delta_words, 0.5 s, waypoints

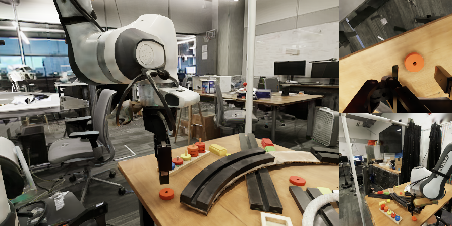R -22 243 448, 0 100 -1, -13 1 99, 52. Camera 305, -1 21 98, 100 2 0

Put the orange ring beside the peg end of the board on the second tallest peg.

R right 7 down 3 away 4 tipaway 1 cw 1 close 1
